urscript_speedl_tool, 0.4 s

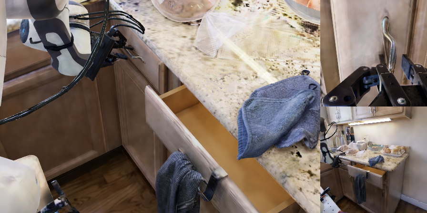R -104 879 1032, 68 58 44, -49 81 -32, 30. Camera 755, 0 74 68, 100 0 0

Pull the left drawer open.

speedl(in_tool([-0.001, 0.002, 0.001, 0.00, -0.01, 0.01]), a=5)
rq_move(255)
